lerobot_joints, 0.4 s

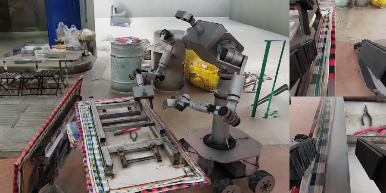R joints 161 -76 -87 -82 52 85 -62, 353 -50 674, 4 73 -68, 100 -6 -1, 65. L joints 22 49 -37 -100 104 -32 -131, 226 52 701, -5 -85 -53, -99 11 -7, 72. Camera 1001 1674 1430, -32 -88 -34, -94 35 0
{"right_j1.pos": 161.5, "right_j2.pos": -75.8, "right_j3.pos": -86.9, "right_j4.pos": -82.1, "right_j5.pos": 51.9, "right_j6.pos": 85.4, "right_j7.pos": -62.1, "right_grip.pos": 91, "left_j1.pos": 21.7, "left_j2.pos": 48.6, "left_j3.pos": -36.9, "left_j4.pos": -100.0, "left_j5.pos": 104.0, "left_j6.pos": -31.8, "left_j7.pos": -130.7, "left_grip.pos": 100}

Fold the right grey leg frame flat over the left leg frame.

{"right_j1.pos": 157.9, "right_j2.pos": -76.3, "right_j3.pos": -82.4, "right_j4.pos": -95.6, "right_j5.pos": 54.9, "right_j6.pos": 85.0, "right_j7.pos": -56.7, "right_grip.pos": 100, "left_j1.pos": 21.7, "left_j2.pos": 48.6, "left_j3.pos": -36.9, "left_j4.pos": -100.0, "left_j5.pos": 104.0, "left_j6.pos": -31.8, "left_j7.pos": -130.7, "left_grip.pos": 100}
